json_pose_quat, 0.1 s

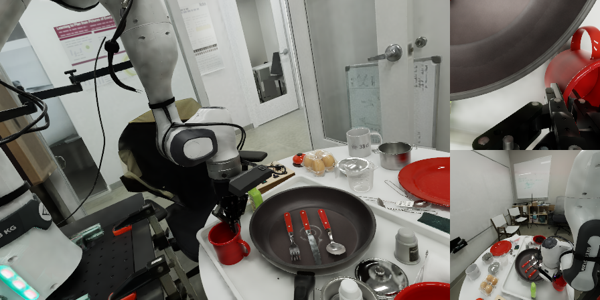R 393 74 65, -14 -6 -99, -92 -36 16, 7. Camera 240 -477 510, 31 89 -35, 87 -41 -28
{"arm": {"position": [0.393, 0.074, 0.065], "rotation": [0.067, 0.824, -0.561, -0.042], "gripper": 0.007}}

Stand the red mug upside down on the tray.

{"arm": {"position": [0.399, 0.087, 0.073], "rotation": [0.066, 0.752, -0.653, -0.058], "gripper": 0.000}}
